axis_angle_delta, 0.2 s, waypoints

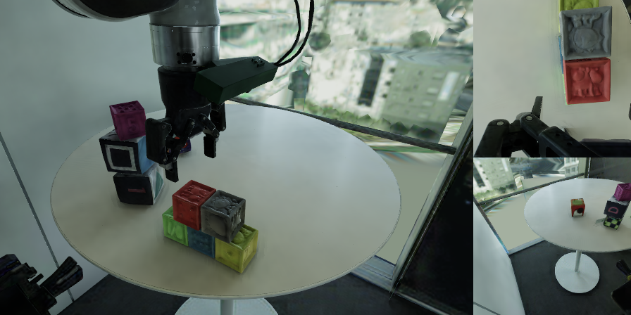R 436 -137 149, 1 0 -100, -100 -2 -1, 88. Camera 160 -412 389, 72 49 -49, 58 -82 3

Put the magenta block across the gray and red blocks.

position: -0.2 4.7 6.9; rotation: 0.01 0.07 -1.00 10.0
